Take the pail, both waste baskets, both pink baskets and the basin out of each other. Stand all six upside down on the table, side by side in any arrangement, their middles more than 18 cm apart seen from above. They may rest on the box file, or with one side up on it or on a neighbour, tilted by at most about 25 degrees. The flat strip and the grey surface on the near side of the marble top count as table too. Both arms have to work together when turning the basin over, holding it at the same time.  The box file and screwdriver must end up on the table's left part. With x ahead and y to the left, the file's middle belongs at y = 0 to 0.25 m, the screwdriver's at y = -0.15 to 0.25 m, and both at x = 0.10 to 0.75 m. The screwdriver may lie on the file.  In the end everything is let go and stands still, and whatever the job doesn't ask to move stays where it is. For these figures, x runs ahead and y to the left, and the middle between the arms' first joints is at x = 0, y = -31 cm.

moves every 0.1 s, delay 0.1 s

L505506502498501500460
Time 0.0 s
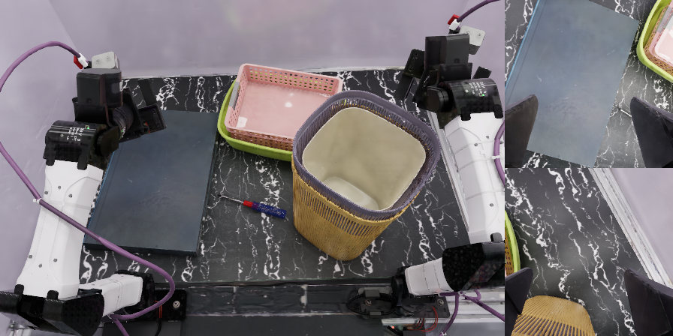C558 R589655393540557571589496454092 L430655380490560580597487522092

L509512503497503501460
L521529508492507502460
L532543513488510503460
L542554519485513504460
L546559522485514504473
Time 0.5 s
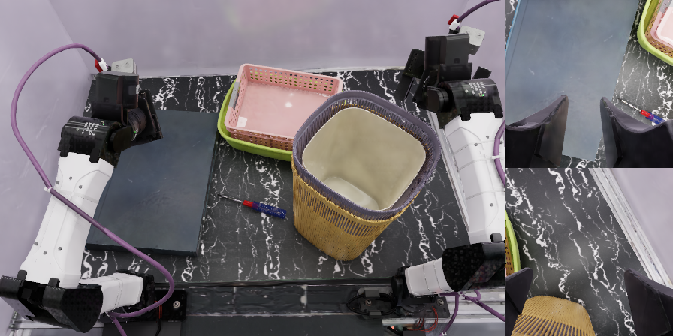C558 R589655393540557571589496454092 L436665381495568573598491516024

L548559523486514503493
L549557524486515503500
L550555525487515502500
L551556525486516502500
L549556524488516502500
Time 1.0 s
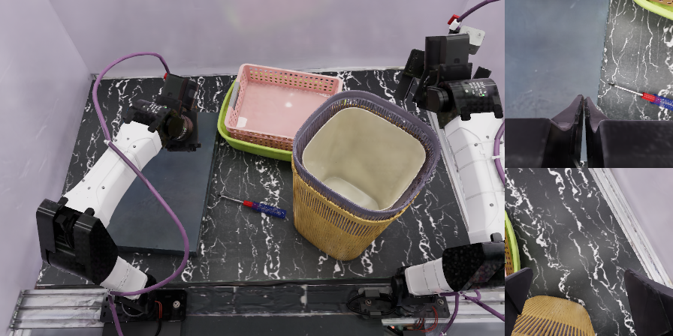C558 R589655393540557571589496454092 L454692387502585552600499498003

L548553525490516501500
L539554523495512499500
L530556521499509498500
L505551517502506497500
L483548512503504498500
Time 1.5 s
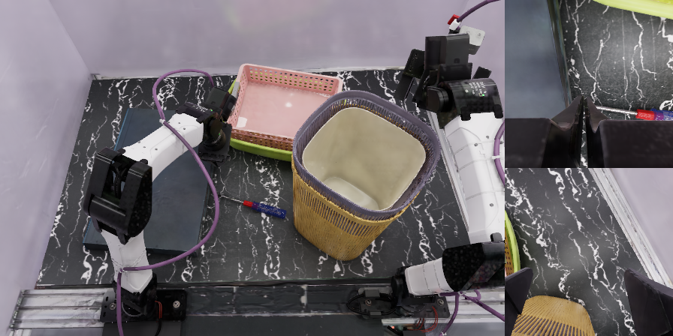C558 R589655393540557571589496454092 L468718392506593535599500483003

L456530511504503498500
L436512516505501498500
L425497519507502498500
L417489516507503500500
L426487512507505501500
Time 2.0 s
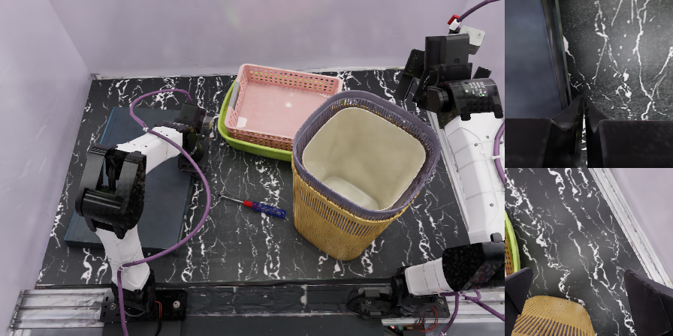C558 R589655393540557571589496454092 L449731393508594533599497485003

L437489509505506501500
L450491506504506502500
L459492504503506501500
L470492503503505501500
L475493502503504502500
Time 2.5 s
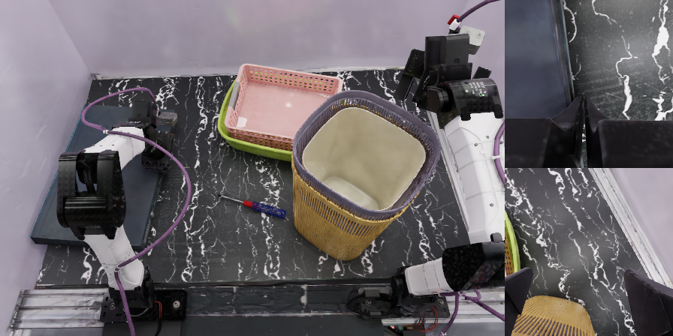C558 R589655393540557571589496454092 L429730395511592536598495483003

L483486502502503504500
L490480501502502504500
L504465498501498505500
L517450497501495504500
L539449489499484503500
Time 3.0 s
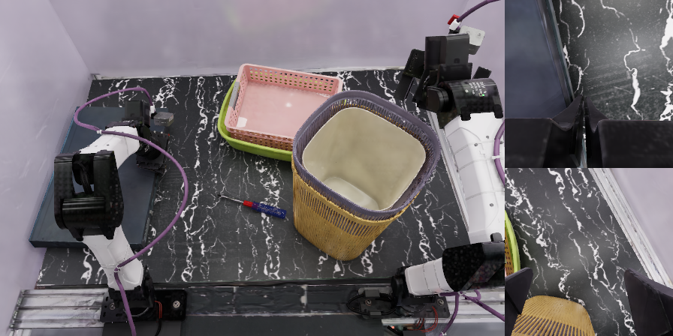C558 R589655393540557571589496454092 L427728394512593535598495481003

L559455481498473500500
L568470469494463498500
L567480463491456497500
L563483465492451497500
L562483467493448498500
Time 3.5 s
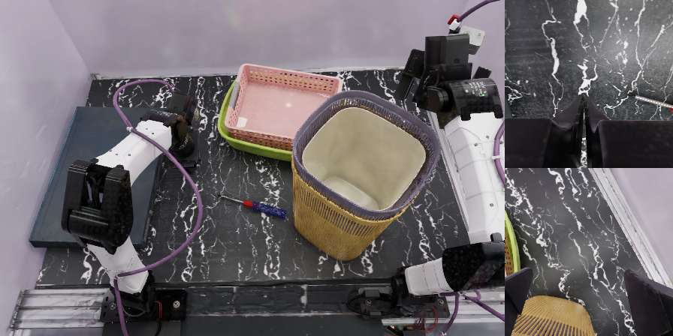C558 R589655393540557571589496454092 L452717386504595531600494505003

L563486468492447498500
L563490467490447499500
L563493465489447500500
L562492464489447500500
L556494466490450501500
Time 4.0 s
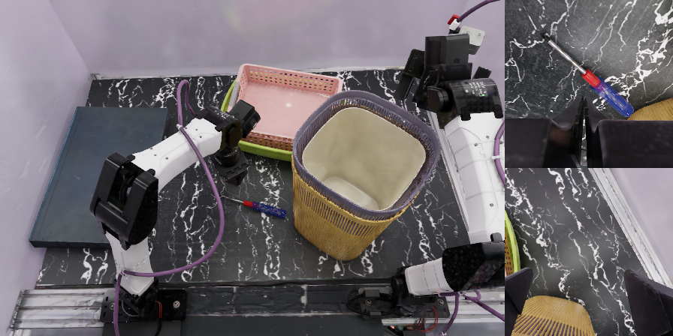C558 R589655393540557571589496454092 L482714373496598520584493554003

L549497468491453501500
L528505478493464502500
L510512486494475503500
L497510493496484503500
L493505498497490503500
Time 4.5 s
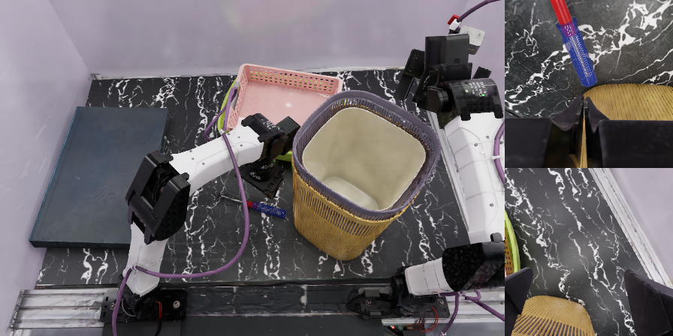C558 R589655393540557571589496454092 L501715364492599510557496582003

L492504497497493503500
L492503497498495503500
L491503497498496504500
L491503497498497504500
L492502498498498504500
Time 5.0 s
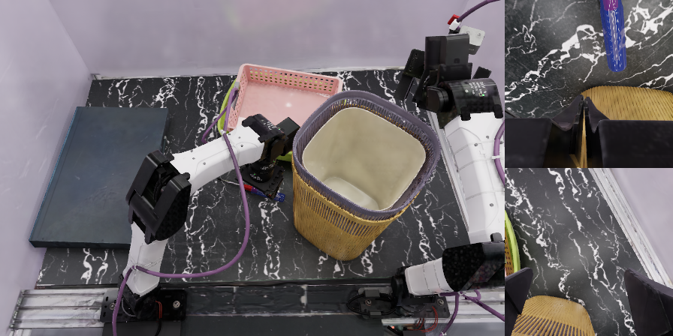C558 R589655393540557571589496454092 L501716364492599509552497585003

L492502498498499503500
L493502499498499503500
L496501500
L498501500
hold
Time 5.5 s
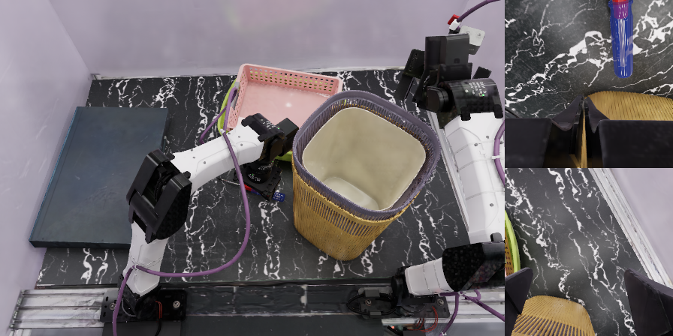C558 R589655393540557571589496454092 L499716363489599506550500586003

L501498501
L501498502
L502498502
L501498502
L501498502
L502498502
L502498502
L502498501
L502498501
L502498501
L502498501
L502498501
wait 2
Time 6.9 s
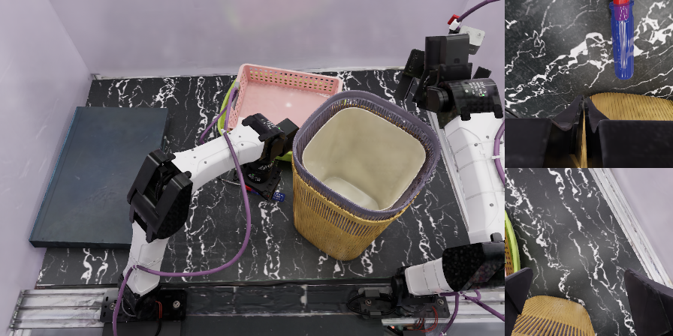C558 R589655393540557571589496454092 L499716364488599506550501586003

hold
hold
L500502502501501500540
L500504505501501499540
L500511512503501499529
L500517519504501498500
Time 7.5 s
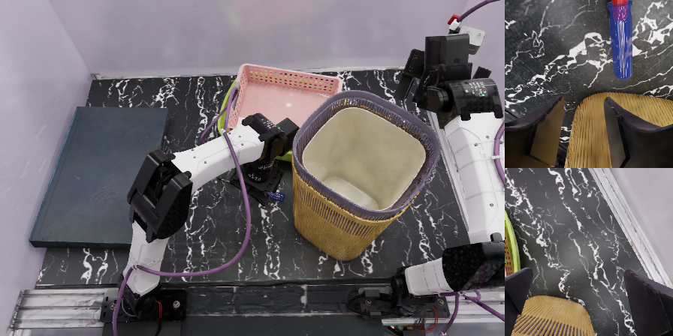C558 R589655393540557571589496454092 L499716364488599507550500586042

L499525527505501498500
L497534531505501499500
L495542528504501500500
L495544523503502500500
L496539515502502500500
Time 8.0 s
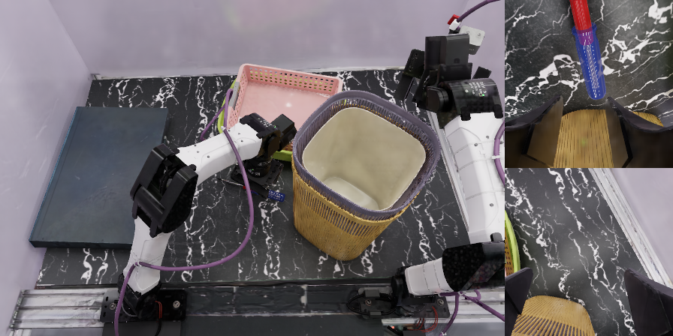C558 R589655393540557571589496454092 L499724373491599513549493587044

L497532510
L497524506
L497519503
L495515502
L494513500
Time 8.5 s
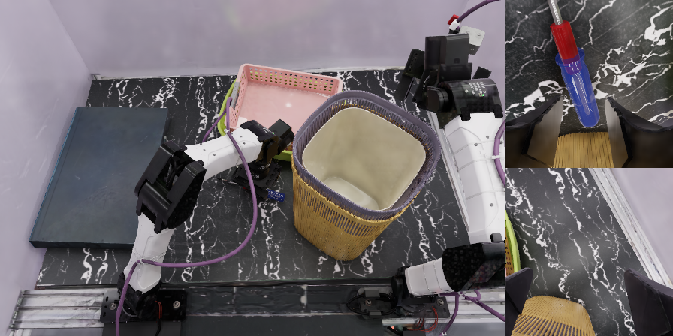C558 R589655393540557571589496454092 L499731376492599515550491586044

L493512499
L493512498
L493512498
L493511498
L496507499
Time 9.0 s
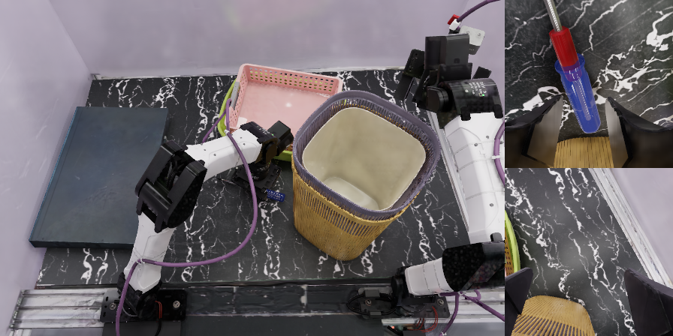C558 R589655393540557571589496454092 L498733376492599515550491586044

L499502500
hold
hold
hold
L501499500501500500460
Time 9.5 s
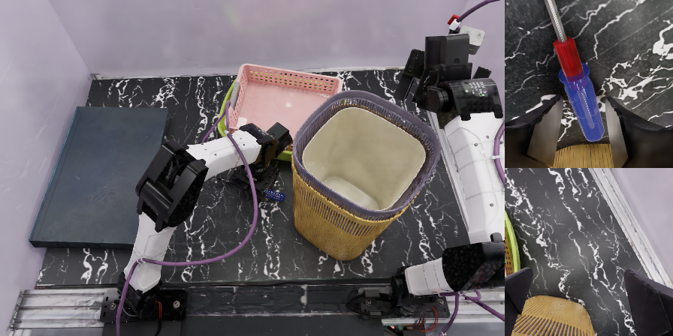C558 R589655393540557571589496454092 L498734376491599514551492586044

L501499500501500500460
L500499500500500500470
L501499499500500500477
L501499499500500500477
L501499499500500500477
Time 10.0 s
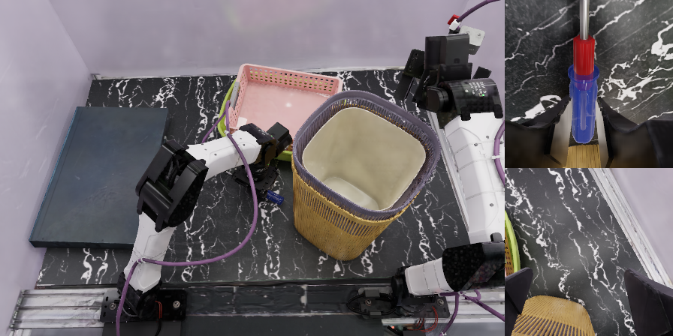C558 R589655393540557571589496454092 L498734377491599515551492586024

L499493499
L498487499
L495470498
L491453497
L478435495
L467420494502499497490
L447430488502498497490
L432449481500497498490
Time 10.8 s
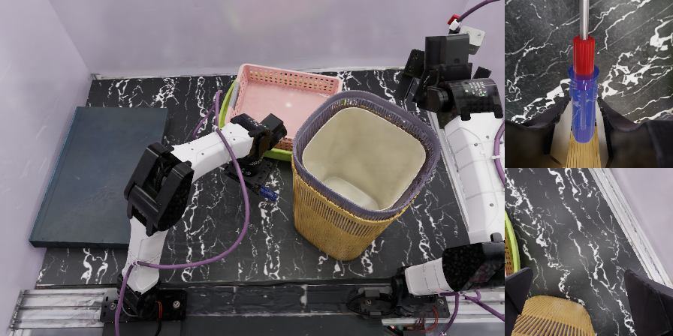C558 R589655393540557571589496454092 L491722375490599514550493586024

L423474472497497500490
L420490467495498501490
L425494469496499500490
L429493472497500498490
L432491474499500497490
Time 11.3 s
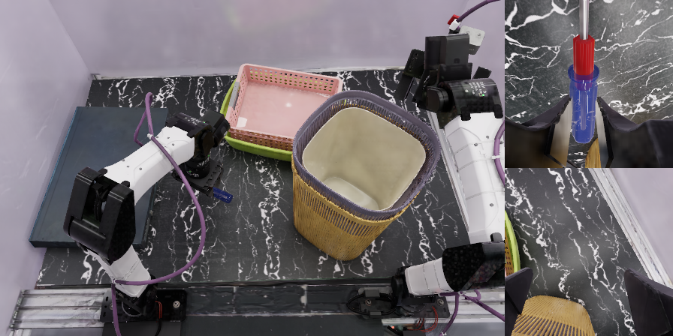C558 R589655393540557571589496454092 L461713366487599511543496590024

L432492475499501496490
L432494474498501497490
L432495474498502497490
L433496473498503497490
L434497471497504497490
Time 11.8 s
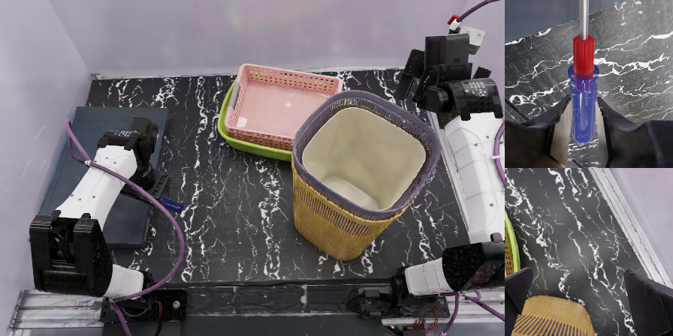C558 R589655393540557571589496454092 L430712358487599509534496594024

L434497471497505497490
L435497472498506497490
L439502473498507497490
L443505476499507497490
L462516486500509497490
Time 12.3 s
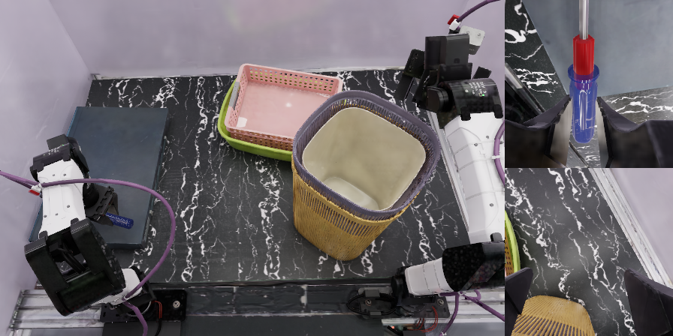C558 R589655393540557571589496454092 L402711346487599503527501596024

L476526496502509498490
L491527504503509499490
L497524507504506499490
L498515509505504500490
L498510510505502500490
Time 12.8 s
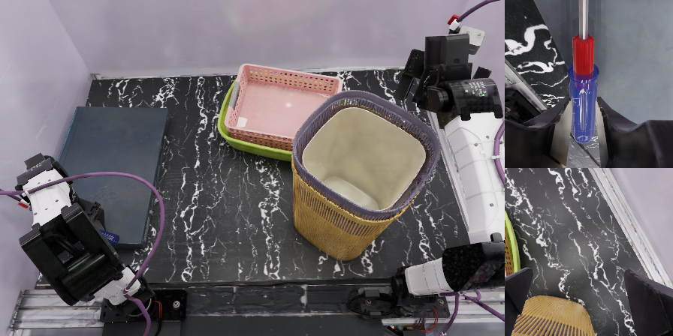C558 R589655393540557571589496454092 L394720341490599500533503594024

L499505509505501499490
L499503508504501499490
L501502506504501499490
L501501505503501498490
L502501504503501498490
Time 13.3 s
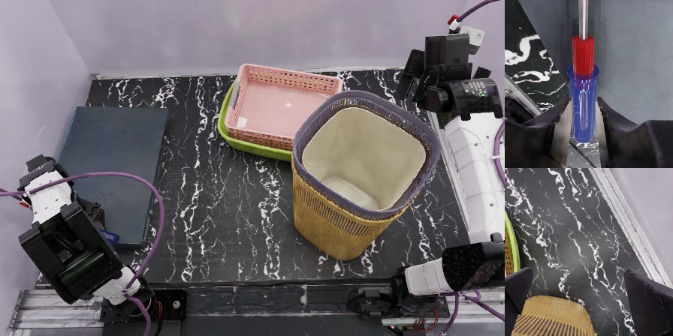C558 R589655393540557571589496454092 L393722342489599502534502594024

L502501505503501498490
L501501504503500499490
L501500503
hold
hold
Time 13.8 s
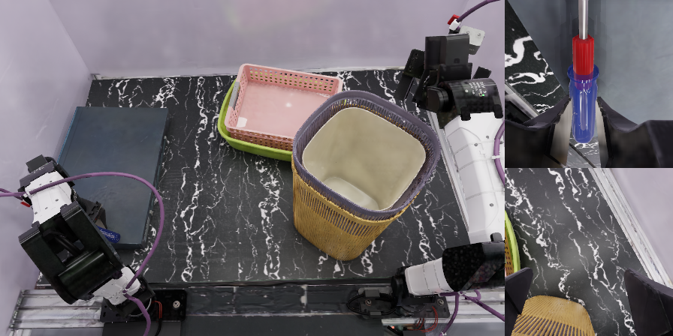C558 R589655393540557571589496454092 L394722343490599504535499594024

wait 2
L499498503
L499497506
L499497515
L499497524
L498498527
L497497527
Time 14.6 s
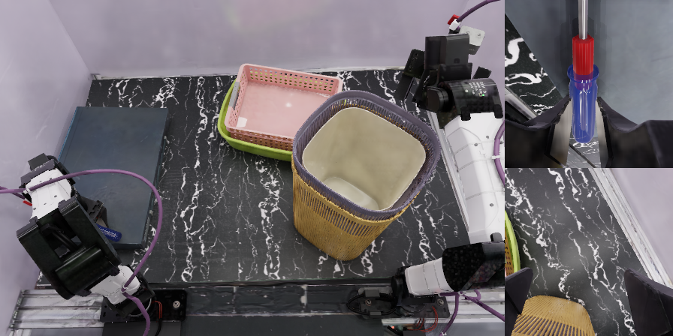C558 R589655393540557571589496454092 L394723345492600503535500594024

L496496519502498502490
L496495513502498502490
L496495511502498502490
L496495510
L496495510
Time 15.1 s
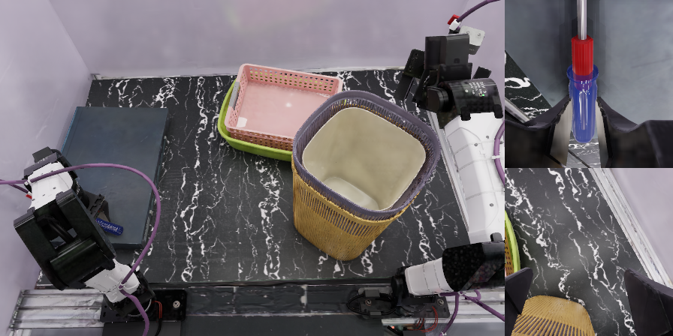C558 R589655393540557571589496454092 L394723349492600503535500594024

L497495510
L497495508
L498496505
L498498501
hold
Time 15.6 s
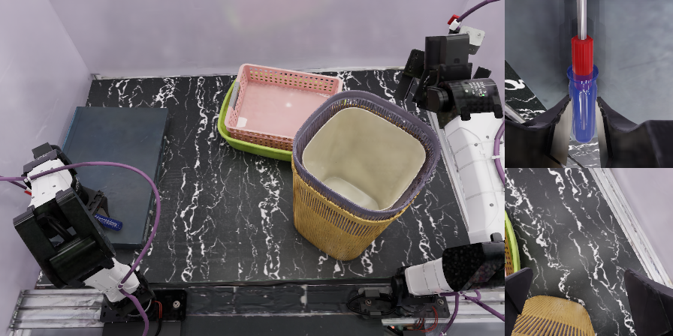C558 R589655393540557571589496454092 L393722351491599505534498594024

hold
hold
L500500499499500500514
L500500499499500500513
L500500499499500500513
L501501498
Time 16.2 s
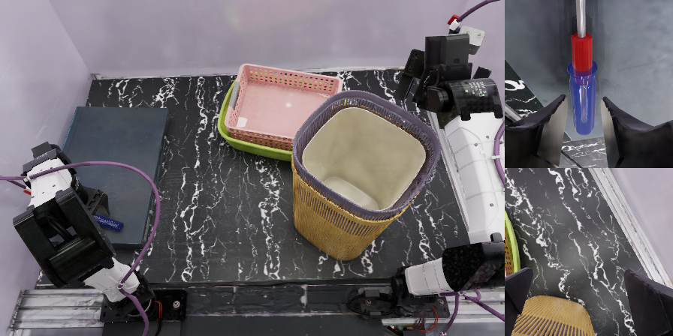C558 R589655393540557571589496454092 L393722352490599505534499594036

L501501498
L502501498
L502501498
L502493498
L501486498
L504466503502502498500
L507449508505504496500
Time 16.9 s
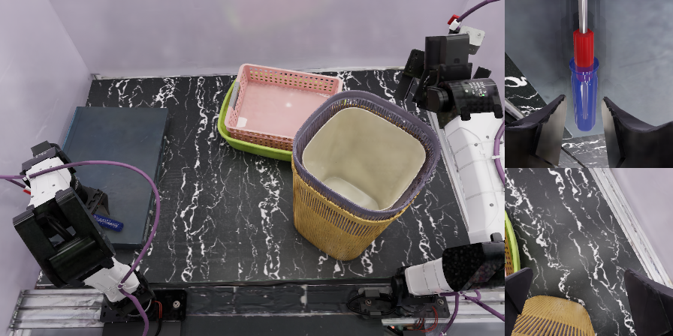C558 R589655393540557571589496454092 L393720351490599504534500594036

L523446526515513488500
L541452540524522479500
L558464551530530471500
L565471559534534466500
L567477566536535466500
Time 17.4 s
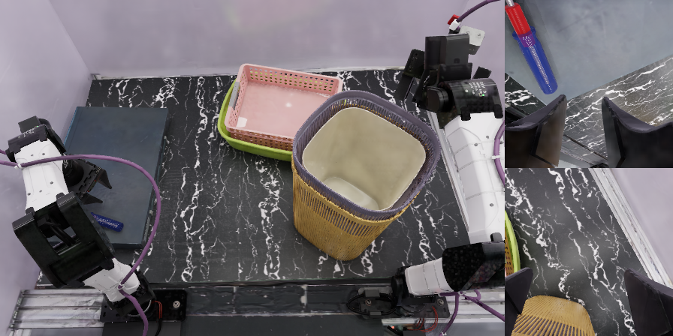C558 R589655393540557571589496454092 L401704364507597524546476585036

L566481571537534466500
L566487574538532469500
L564488576539529471500
L562492575538526474500
L561496574536523476500
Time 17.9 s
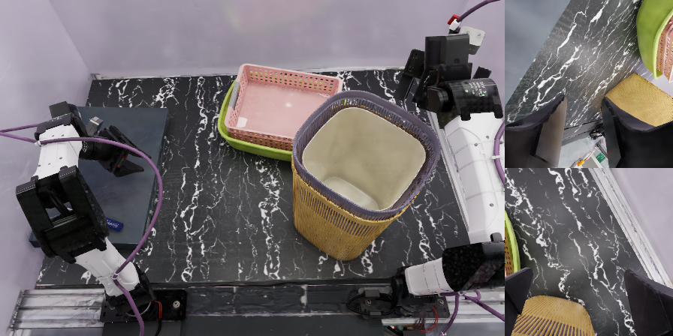C558 R589655393540558571589496454092 L424705387552575541554434552036

L560499572534521476500
L560499571533519476500
L553498565530517478500
L547496559529515481500
L533493542524511486500
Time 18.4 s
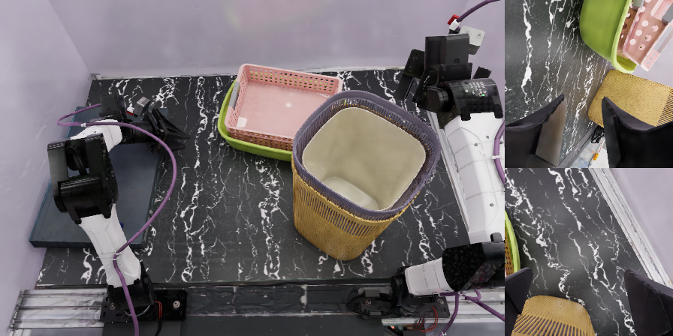C558 R589655393540558571589496454092 L446715411576549543544413522036

L523492528519507490500
L512487515514505493500
L507484509512504495500
L503486504509504496500
L502488502508504496500
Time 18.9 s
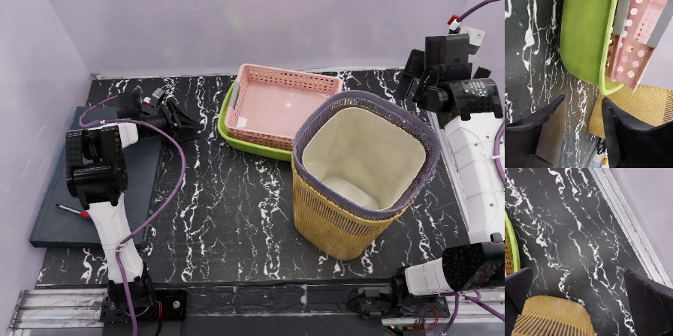C558 R589655393540558571589496454092 L454716419581538545538408509036

L502489501507504496500
L502489501507504496500
L502491500506504497500
L501494499504503498500
L501497499
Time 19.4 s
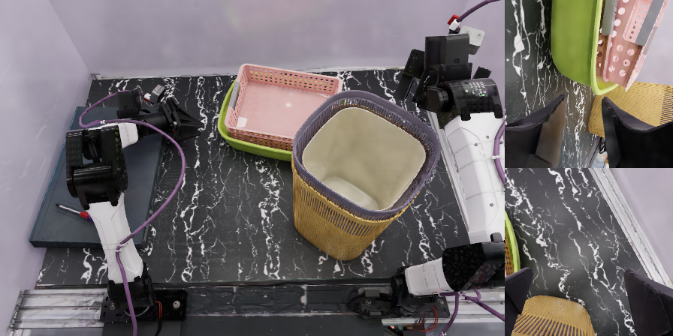C558 R589655393540558571589496454092 L454714420583534544536407503036

hold
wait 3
L502502500
L505502501
L513504503500498500500
L520507505
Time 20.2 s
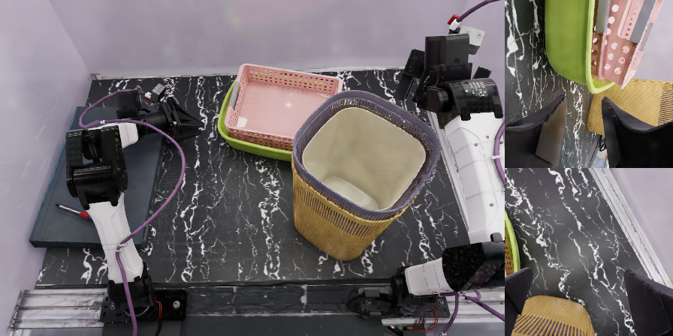C558 R589655393540558571589496454092 L455713420584532544535406501036

L530511507499497500500
L535517508497496501500
L530519510496495501500
L523518511496494501500
L514515512496493501500
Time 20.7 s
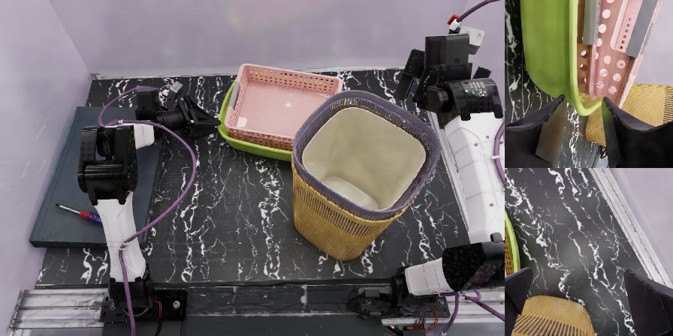C558 R589655393540558571589496454092 L467715422585530542534406498036

L510512513498494502500
L507508512499494502500
L506505511499495502500
L505501509500496501500
L504500508500497501500
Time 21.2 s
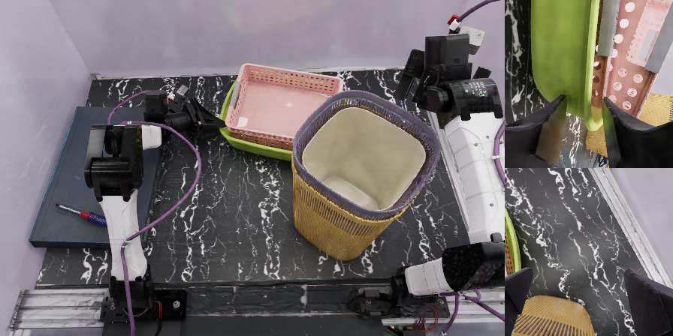C558 R589655393540558571589496454092 L470719424584532544534406502036

L504499508501497501500
L503499507501497501500
L503499507501497501500
L503499506
L502499505
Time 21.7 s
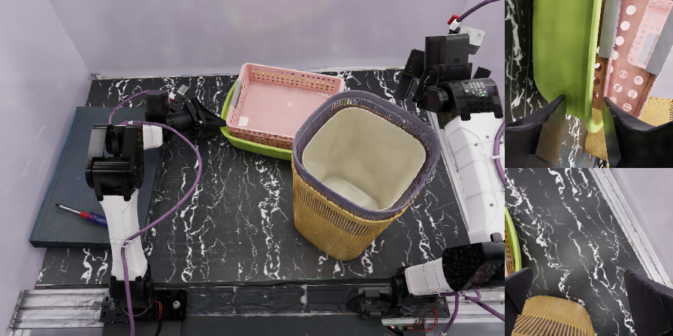C558 R589655393540558571589496454092 L471719425583532545535406503037

L501499503
hold
hold
hold
hold
L499499500500500500464
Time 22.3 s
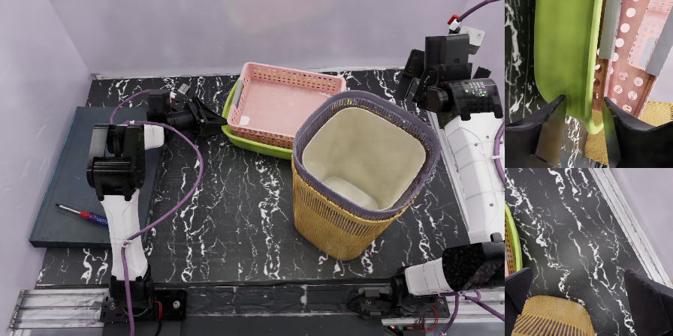C558 R589655393540558571589496454092 L471719426582533547535406503037

L499500500500500500464
L500498499500501500477
L500499498500501500479
L500499498500501500479
L500499498500501500479
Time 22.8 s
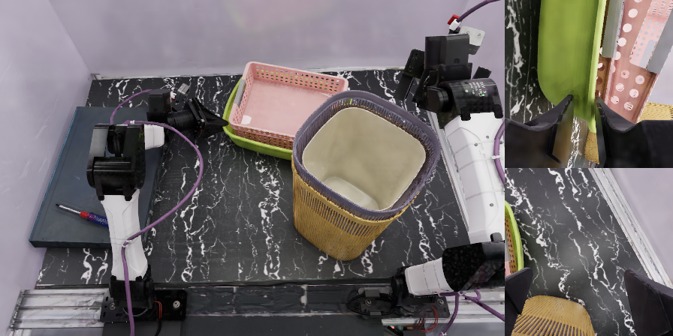C558 R589655393540558571589496454092 L471719426582533547536407504022

L500499498
L500499498
L500499498
L500499498
L502498495
L504498493500499500490
L511497486500496500490
L518496479500492500490
L528497469500488500490
L536497465500486499490
L539497465500484499490
L538497467500482499490
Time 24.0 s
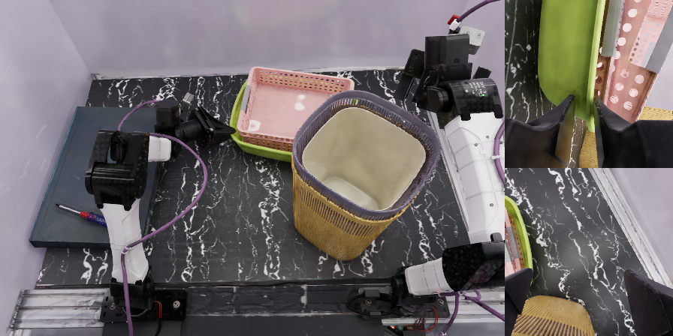C558 R589655393540558571589496454092 L478719418576534555536407507020

L532497472500481499490
L525498476501481499490
L515498485501483498490
L507499491501486498490
L501499496500490499490
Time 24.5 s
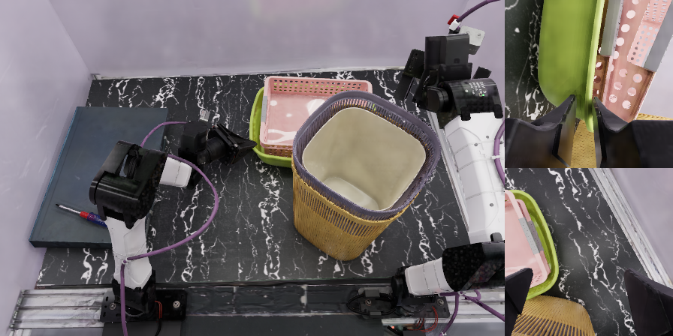C558 R589655393540558571589496454092 L491718407567534566535407512017

L498499498500492499490
L497499497500494499490
L496499497500495499490
L496499497500495499490
L496500497500496499490
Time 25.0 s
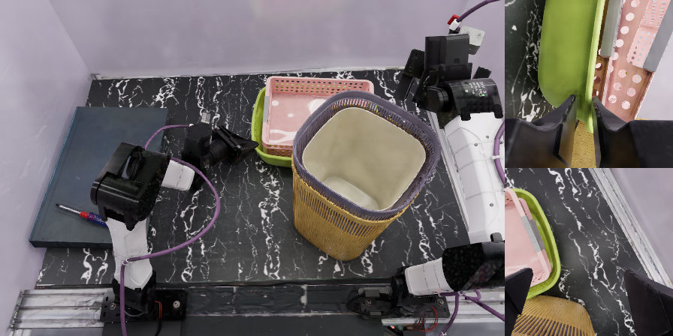C558 R589655393540558571589496454092 L492718407564534569535407513017

L496500497500496499490
L497500499
L497500500
L498500501
L498500501
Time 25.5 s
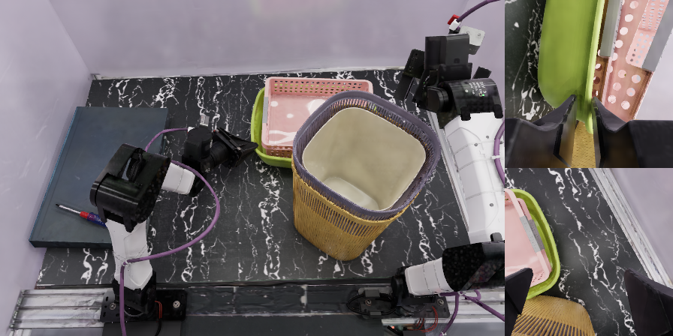C558 R589655393540558571589496454092 L492718406562533571534407514016

hold
L499500500499500500521
L499500500499500500521
L500500500499500500519
hold
hold
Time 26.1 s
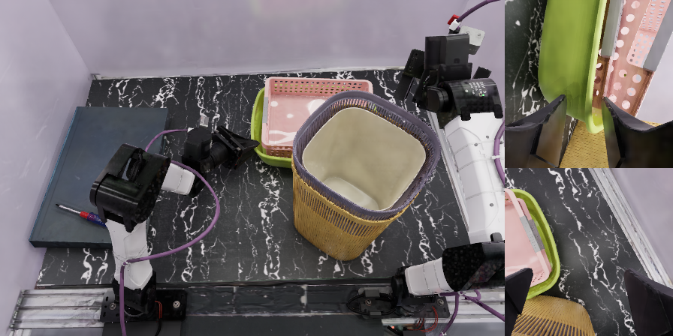C558 R589655393540558571589496454092 L492718406562533571533407515036

hold
hold
hold
hold
L497497497
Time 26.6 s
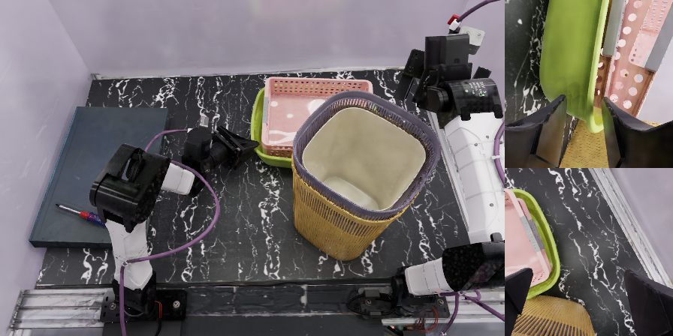C558 R589655393540558571589496454092 L492719406562534571533407516036

L493496493
L485488486504505497500
L478483480506510495500
L484477499510518491500
L496469519515524487500
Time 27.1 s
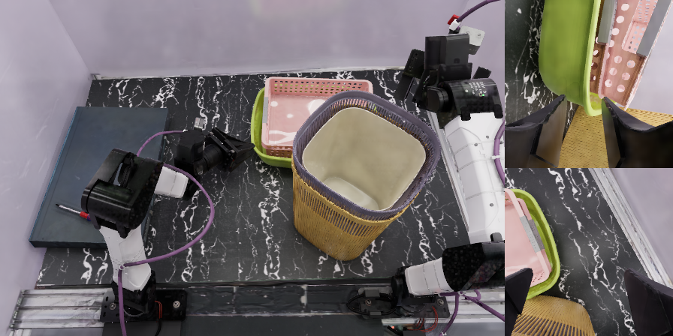C558 R589655393540558571589496454092 L487715402565531569531406514036

L514472535516525487500
L525481542515524489500
L523492529510518493500
L516498519506513495500
L508502508503508497500
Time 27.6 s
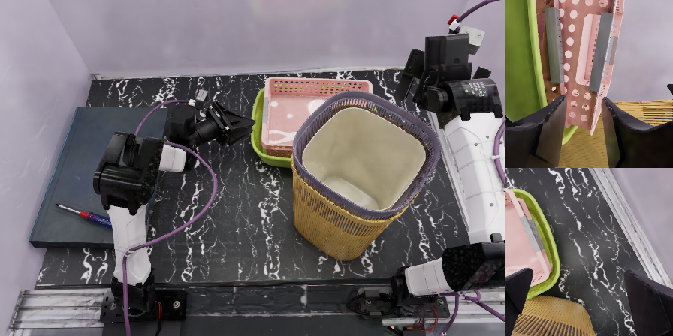C558 R589655393540558571589496454092 L491706416582512556519402493036

L504504504502505498500
L501507502500503499500
L500508503
L500509503
L500509504
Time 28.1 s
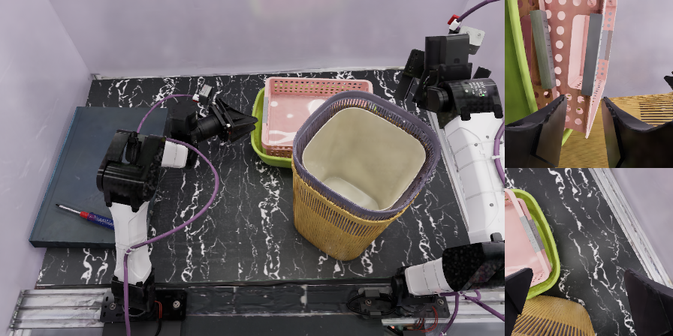C558 R589655393540558571589496454092 L493704417585509551517402490036

L499508504
L499504503
L499499502
L498497502
L499497502
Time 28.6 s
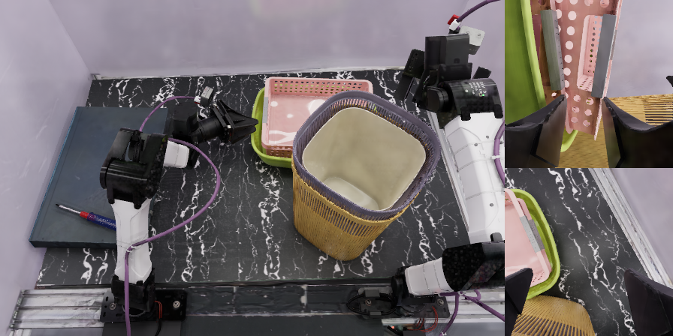C558 R589655393540558571589496454092 L493707417586510551517402491036

L499499501
hold
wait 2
L502499502501500499493
L503498504501500498493
L508495510502501496495
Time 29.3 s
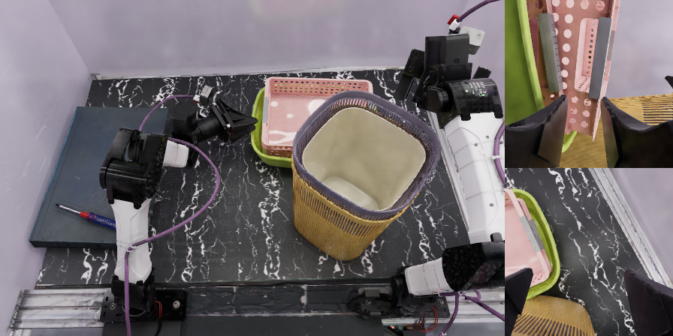C558 R589655393540558571589496454092 L493706418586509551516402490032

L513493514503501495500
L518493515503501495500
L522493513502501496500
L522495510
L523497507
